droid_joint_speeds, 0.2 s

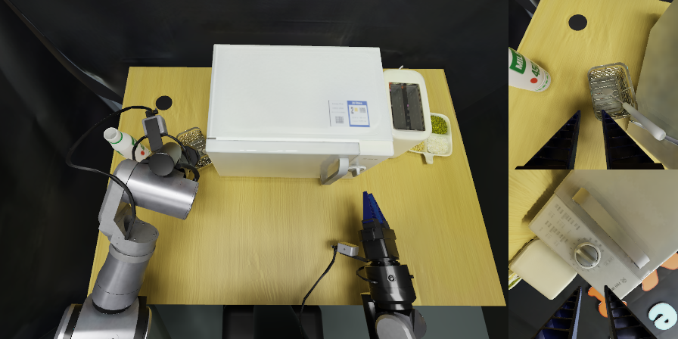R joints 21 -16 15 -111 127 11 -89, 399 -220 161, 98 11 -15, 3 72 70, 32. L joints -35 27 -10 -99 11 90 52, 518 272 149, 56 17 -81, 29 -96 0, 30. Camera 296 70 750, 28 0 -96, 0 -100 0

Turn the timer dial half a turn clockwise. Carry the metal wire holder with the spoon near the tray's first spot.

[-0.05, 0.02, 0.06, 0.01, -0.61, 0.06, -1.16, 0.70, 0.00, 0.00, 0.00, 0.00, 0.00, 0.00, 0.00, 0.72]
